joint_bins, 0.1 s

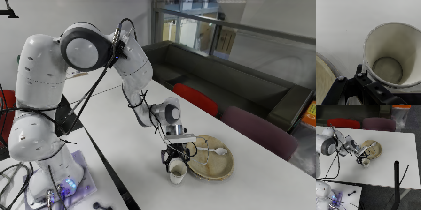R joints -10 27 -10 -127 -53 130 -35, 412 -294 65, -34 -61 -71, -87 50 -1, 72. Camera 100 -529 759, 49 61 -62, 80 -61 3

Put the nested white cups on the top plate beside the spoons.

128 123 128 127 129 125 125 211
